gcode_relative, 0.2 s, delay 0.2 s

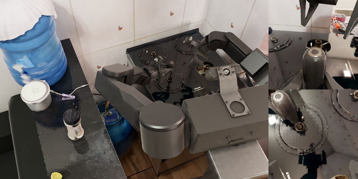R 544 -137 141, 19 52 -83, 94 -34 1, 99. L 533 -30 112, 28 -95 -16, -96 -28 -1, 25. Camera -345 353 1148, 60 -13 -79, -22 -97 -1

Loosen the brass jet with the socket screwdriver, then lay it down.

T2 G91 G1 X-0.3 Y0.2 Z0.2 A0.0 B0.0 C0.0 S0.0
